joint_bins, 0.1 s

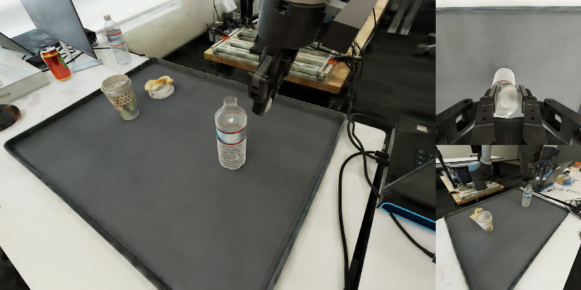R joints -166 -67 85 -105 -100 -76, 584 245 231, -1 -17 -99, 100 1 -1, 29. Camera 874 370 454, -53 -43 -73, -57 82 -7

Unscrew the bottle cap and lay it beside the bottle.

129 135 134 115 128 129 0
